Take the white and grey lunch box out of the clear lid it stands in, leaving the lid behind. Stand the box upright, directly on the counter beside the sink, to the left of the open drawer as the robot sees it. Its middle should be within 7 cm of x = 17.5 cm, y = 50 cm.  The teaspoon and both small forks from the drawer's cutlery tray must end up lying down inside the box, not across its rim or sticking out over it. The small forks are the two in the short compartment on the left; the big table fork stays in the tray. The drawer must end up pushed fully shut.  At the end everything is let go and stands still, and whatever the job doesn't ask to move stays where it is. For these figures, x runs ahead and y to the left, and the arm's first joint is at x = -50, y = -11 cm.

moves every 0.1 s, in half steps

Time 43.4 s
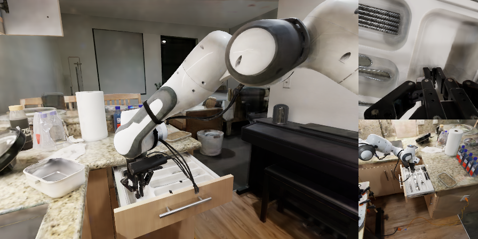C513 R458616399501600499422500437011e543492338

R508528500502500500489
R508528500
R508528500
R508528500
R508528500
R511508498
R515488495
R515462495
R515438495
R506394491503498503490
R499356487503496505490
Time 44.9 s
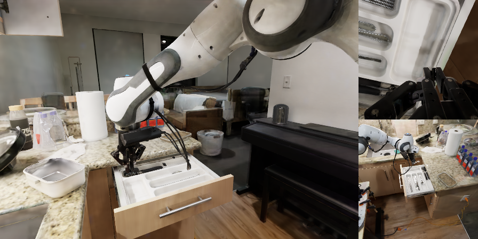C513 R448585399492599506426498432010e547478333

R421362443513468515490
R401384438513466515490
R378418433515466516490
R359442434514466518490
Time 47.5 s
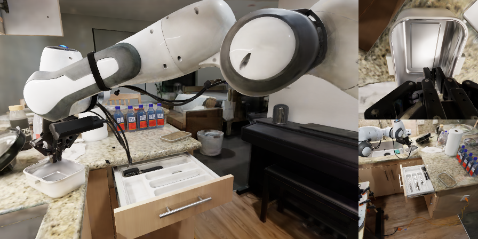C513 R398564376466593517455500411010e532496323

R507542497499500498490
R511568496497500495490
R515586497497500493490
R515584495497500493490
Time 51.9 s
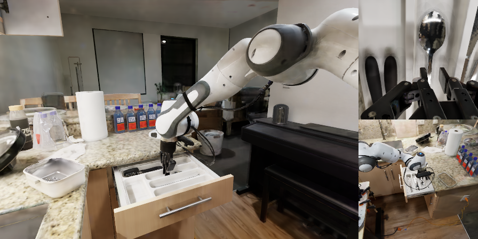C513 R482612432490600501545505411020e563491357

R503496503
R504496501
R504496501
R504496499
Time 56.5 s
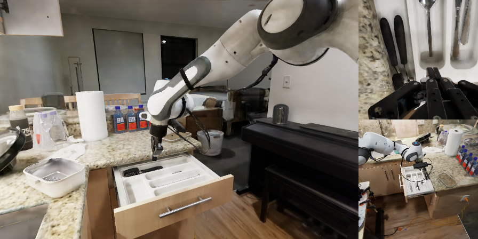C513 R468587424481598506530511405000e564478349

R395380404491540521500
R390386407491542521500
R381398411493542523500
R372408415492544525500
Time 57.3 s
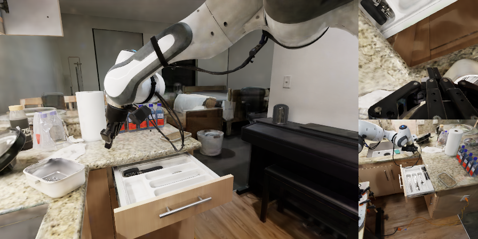C513 R429562398462592513485507401000e553472334

R324484443496542526500
R319492448497542524500
R328496456499538522500
R338494463499534520500
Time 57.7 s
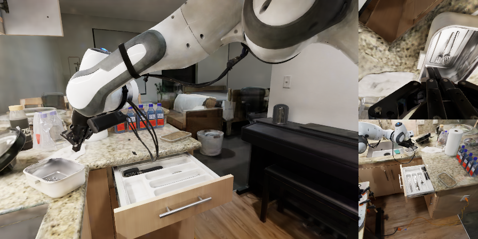C513 R406560387455587518465501406000e541482327

R372496476502526517500
R400498487501520513500
R438498500503512507500
R464498506502506500500
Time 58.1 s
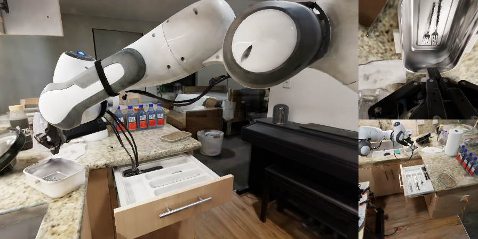C513 R393560383450584523456498410000e534493324

R482496508
R488496506
R492496500
R494498499
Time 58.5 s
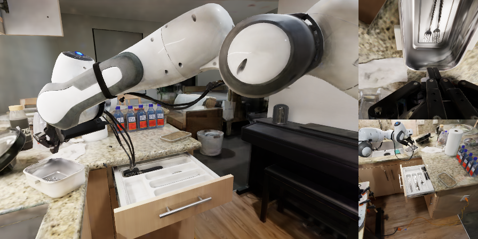C513 R392560385451584523455498411000e533496324

R493498496
R494496499
R496496499
hold
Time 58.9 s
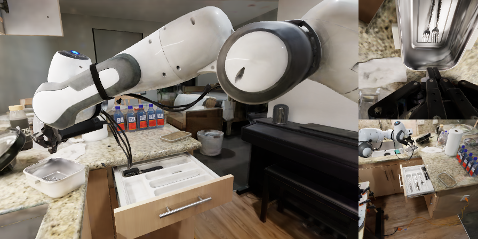C513 R391560384452584524455499411000e532498324

hold
hold
hold
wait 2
R523504505500494498520
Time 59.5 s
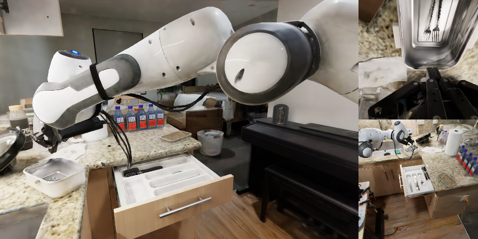C513 R391560384452584524455500411002e532498324

R545508510499488494520
R590514521501478488517
R626512525502468484507
R658512526503458480500
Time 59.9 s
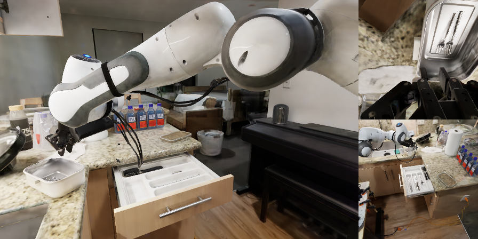C513 R400564391456587522462504408020e536492327

R682512522501452478500
R689522519502446476500
R688532521500444475500
R674548530500444475500
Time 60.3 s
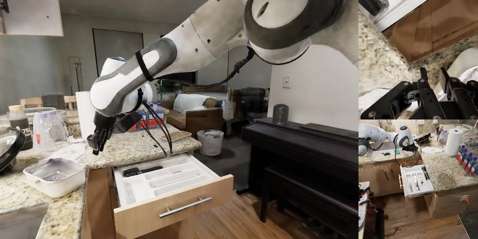C513 R425569401464592514484509402020e548480335

R662562537500446475500
R645572548500446475500
R633576554499446477500
R621578561499446477500
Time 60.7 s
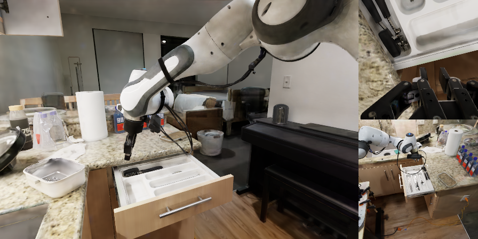C513 R446579411474596508507510401020e555478341

R613580569501446478500
R606584574501448480500
R598584580503448480500
R584580571501456486500
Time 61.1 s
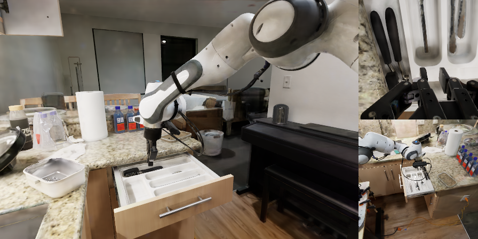C513 R468594424488599504533508406020e559483349

R570578561500464490500
R559574545501474496500
R553574535500482498500
R538560523501488502500
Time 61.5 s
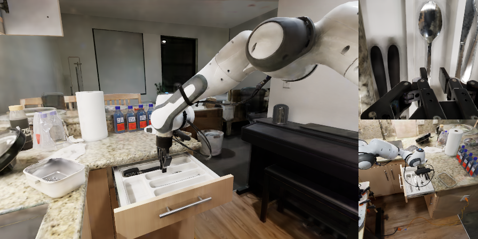C513 R480607431494600502542504409020e561489354

R524546520503490505500
R507526512504490507500
R496510507504492507500
R489498504504492507500
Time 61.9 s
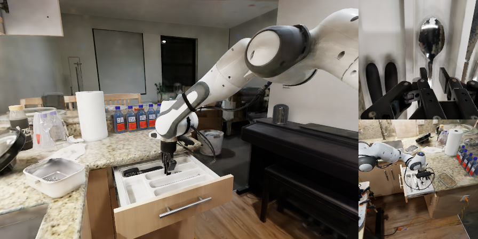C513 R484612433494600501543504410020e562492356

R487494501503492507500
R487494501503492507500
R487494501503492507500
R490494500503494505500
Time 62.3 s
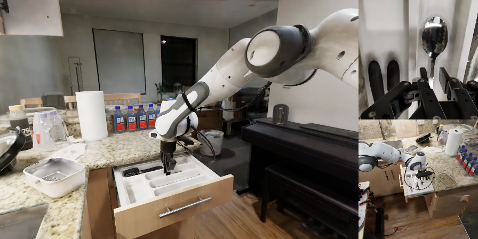C513 R483611434493600502545506411020e562492356

R493496496
R497498495
R501498496
R503498497
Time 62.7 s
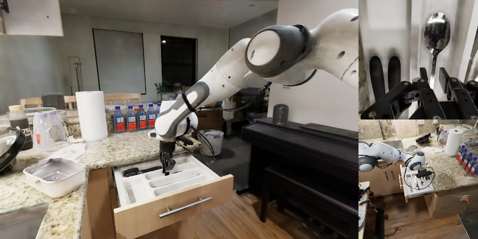C513 R482611433491600503546507412020e562492356

R505498497
R505498497
R505496497
R503496497
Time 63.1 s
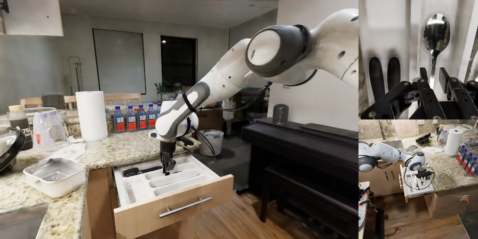C513 R482612433491600503546507412020e562492356

R503496497
R502496499
hold
hold
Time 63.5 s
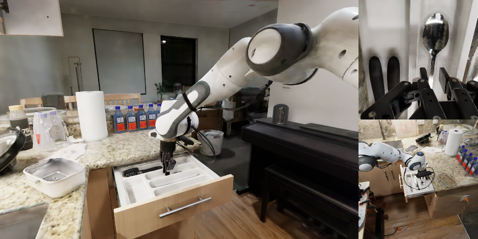C513 R482611433491600503546507412020e562491356

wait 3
R497508503
R493514504
R493520504
R493528504
R492532506
R492534506
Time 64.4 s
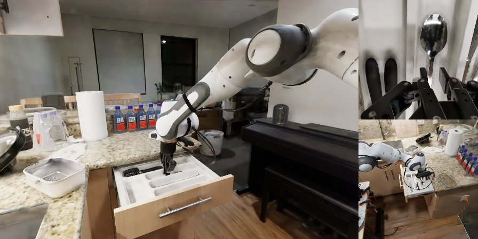C513 R483613432492600502546506412020e562492356

R492534508
R491532510
R491528510
R493524511
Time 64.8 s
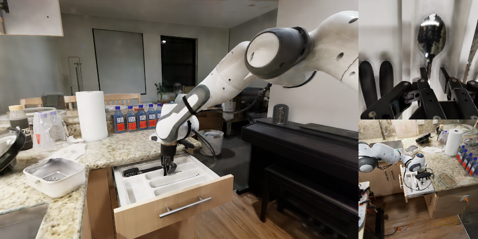C513 R483615432492600501546505411020e562493357

R493520511
R493518511
R493518511
R493518511
R493518511
R493518511
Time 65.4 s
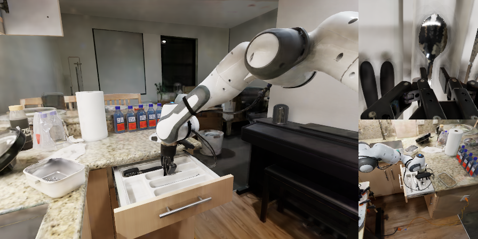C513 R483615432491600502546506412020e562493357

R494518509
R494518507
R494518507
R494518507500500500480
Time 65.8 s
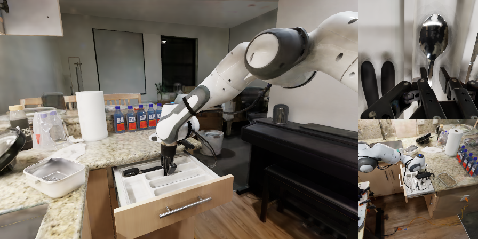C513 R483615432491600502546506412019e562493357

R494518507500500500480
R494518507500500500483
R495514505500500500493
R495514505500500500494
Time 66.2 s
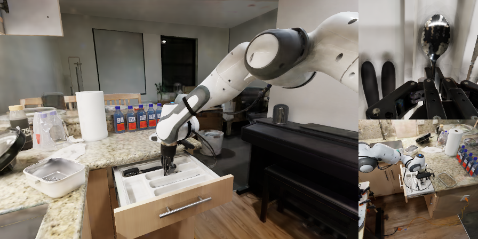C513 R483615432491600502546506412006e562493357

R495514505500500500494
R495514505
R495514505
R495514505
R495514505
R500500500
R503484495
R504458493
R504432491
R489390477499506504494
R477356460499510506494
R448344432495524511494
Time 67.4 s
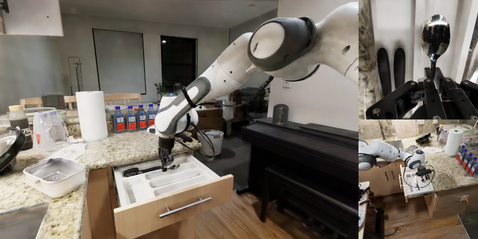C513 R478604433487599506544511411006e563487354

R426344411490534516494
R413354398488540518494
R406364392487542520494
R399372395489544520494
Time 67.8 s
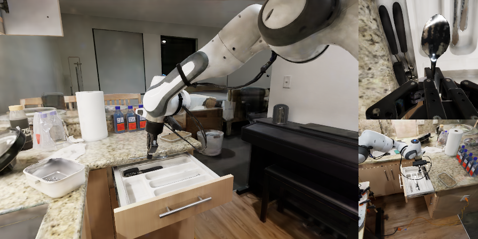C513 R463583422478597506527512404006e562477347

R394378399491544522494
R384392405491546522494
R378404408490546524494
R367424412490548524494
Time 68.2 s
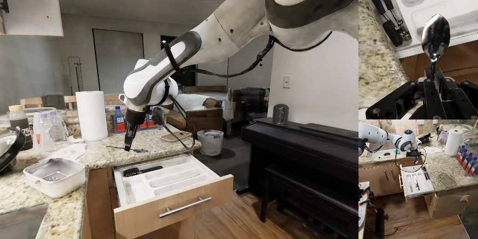C513 R444569408467594509505511401006e558472339

R356438420492548525494
R347454425492546525494
R337466431492546525494
R330478438492546525494
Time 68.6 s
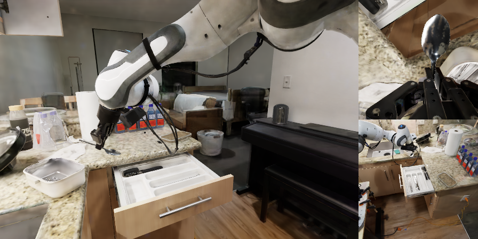C513 R422562395458590514481507402006e550475332

R324486445494544525494
R334490453497540524494
R345490462497538522494
R376490475498530518494
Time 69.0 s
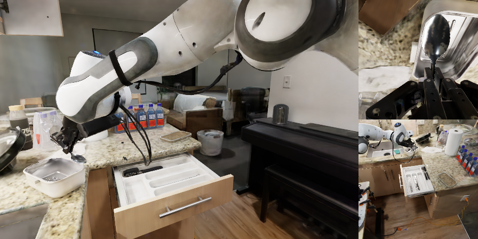C513 R400561385452585520463501407006e538486326

R404490488499524514494
R440492501499516506494
R467492509500512502494
R485492511498508500494
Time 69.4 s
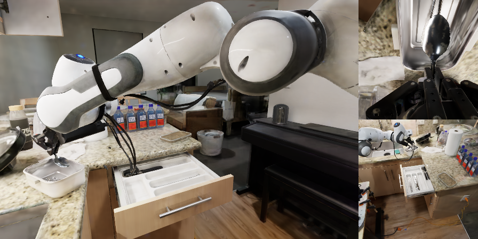C513 R391560384448582524457499410006e533495324

R494492507499506498494
R500492502499506496494
R500494500497504495494
R500494498
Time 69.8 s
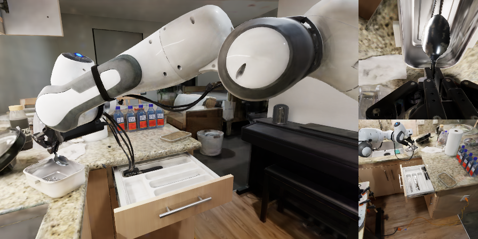C513 R390559385449583524456499410006e532497324

hold
hold
hold
R500504500
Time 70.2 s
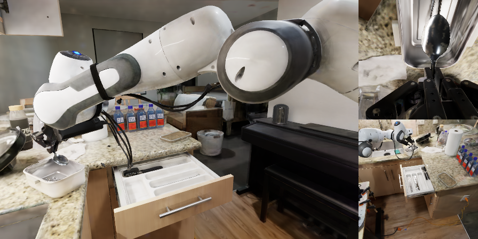C513 R390559385450583524455499411006e532498324

hold
hold
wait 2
R507520497499500498494
R512542494497500493494
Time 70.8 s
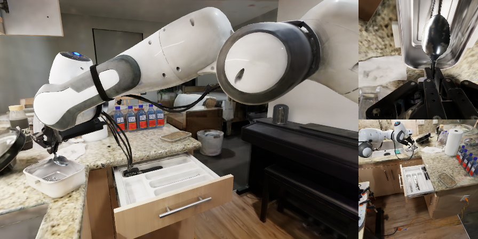C513 R390560385450583524455499411006e532498324

R516566493496500491494
R518582492494500488494
R518582492496500489494
R516574493496500491494
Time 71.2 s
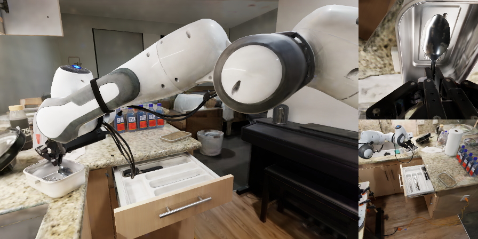C513 R393572384455587522455500411006e531502324

R512554494497500493494
R507538496
R505524497
R503516497
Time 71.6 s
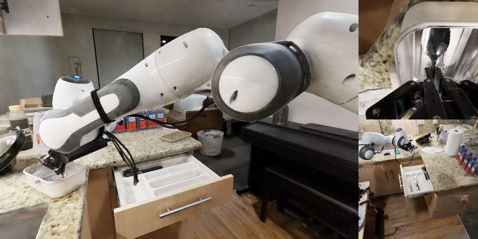C513 R395579383458588521455500411006e530504324

R501510496
R500508498500500500494
R500506498500500500514
R500504498500500500511
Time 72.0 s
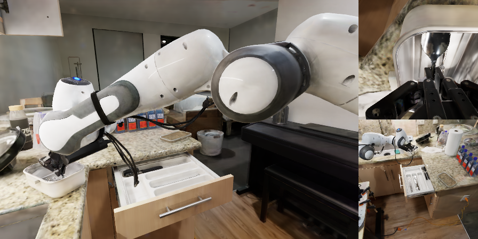C513 R395580383458588521455500411011e530505324

R500504498500500500510
hold
R498494500
R496484501500500502500
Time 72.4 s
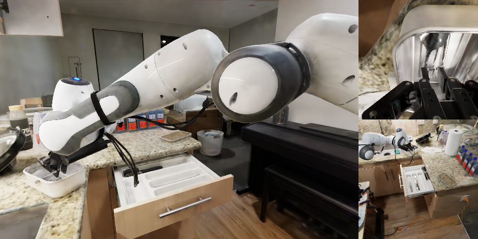C513 R395579383458588521455500411017e530504324

R502458499
R510438494
R552424481495504495483
R593418470493508488483
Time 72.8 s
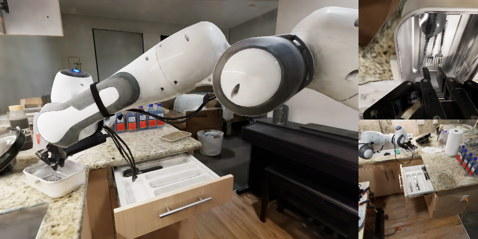C513 R394572383457587522454500411009e532500324

R646442456487514478487
R687466445484518472500
R714488437480520471500
R728502430480522471500
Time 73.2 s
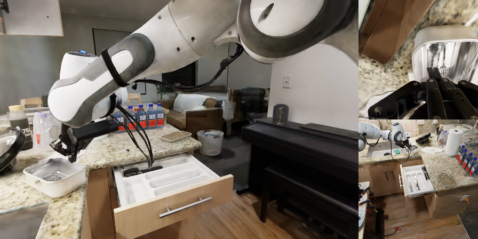C513 R412567380468592520447500415000e540480321

R733512427480524473500
R733516425479526477500
R729520426480530481500
R724524427481532483500
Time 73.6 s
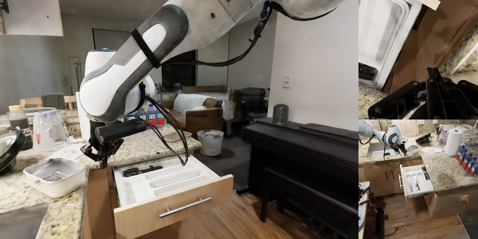C513 R441571374483597516435501424000e552463316

R718528429482534488500
R709532431483536492500
R700534433485536494500
R695536436484538496500
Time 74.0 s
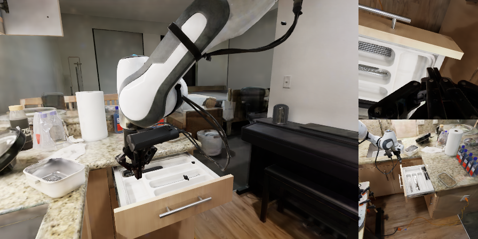C513 R470577369494599512422503438000e563454312

R681556444486536499500
R667574451487534501500
R635604466491526502500
R608628478493520504500
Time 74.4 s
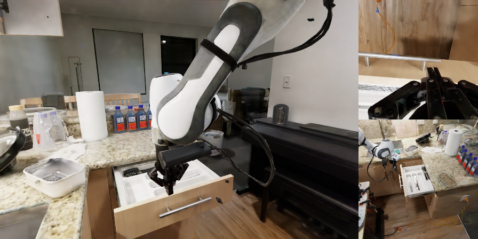C513 R493590365499600507413503452000e568451312

R573632488495514505500
R546634496495512505500
R524608502497506505500
R510582500497504505500
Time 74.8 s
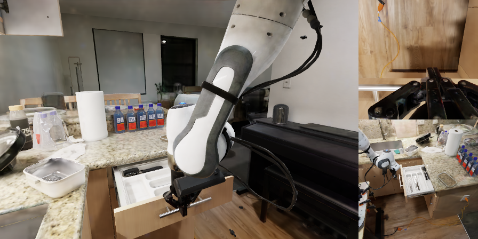C513 R502609366500600505409502458000e561456317

R500546498
R493518496499498506500
R489500495499496506500
R489494493499496506500
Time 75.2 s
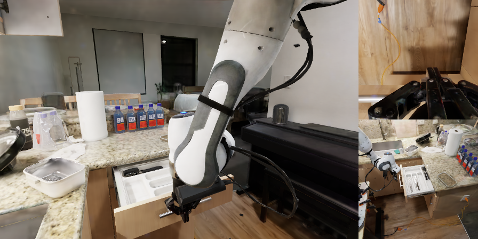C513 R502613366501600505409503459000e558459319

R492494492499496506500
R494496490499496506500
R496496493499496506500
R499496494
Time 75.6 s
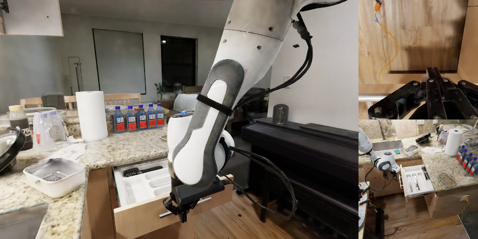C513 R501613366499600505409501458000e558459319

R505498497
R507498496
R505496495
R503496497
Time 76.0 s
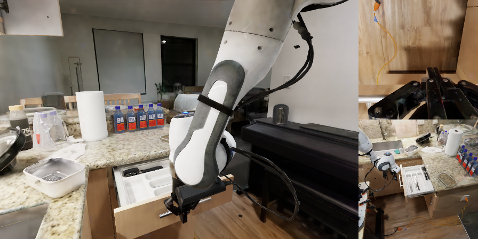C513 R501613365498600505410500457000e559459320

R501494496
R500494498
R500496498
hold
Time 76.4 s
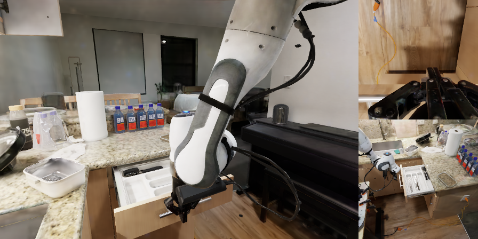C513 R501613365497600505410500457000e559458319

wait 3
R496500509
R492500519
R487500528502500500500
R484502535
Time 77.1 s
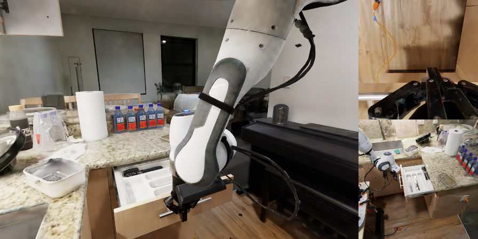C513 R501612366497600505409499458000e559458319

R481504539
R480508543502500499500
R476512550502500499500
R474516558502500499500
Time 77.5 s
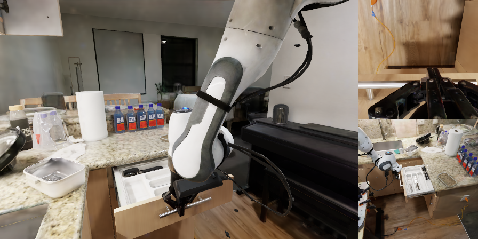C513 R499611370495600506409498458000e559459320

R466516576504500499500
R454514600506500499500
R442514626508500500500
R431514646510500502500
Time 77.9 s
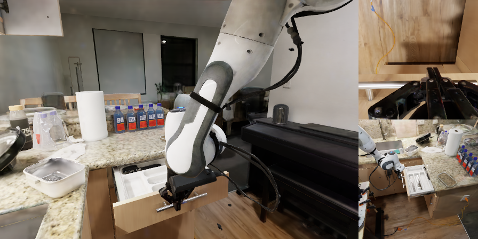C513 R495611378495600507409499458000e557462323

R426514659512500503500
R423514665512500503500
R423514663512500503500
R426514659512498501500
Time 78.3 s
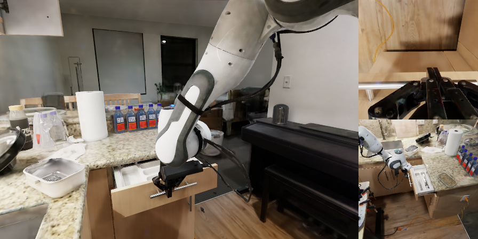C513 R487611396493599511409498458000e553469330

R431514646512498501500
R436514635510498500500
R447516615508498500500
R455516598508498500500
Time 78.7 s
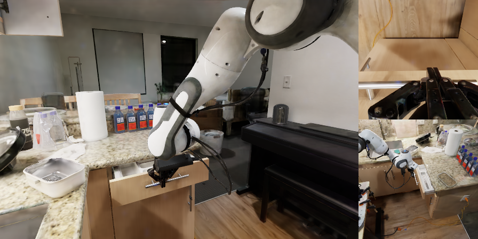C513 R479611410491598515409498458000e550476335

R462516584508498500500
R467516572506500499500
R468516567507500497500
R471516565507498497500
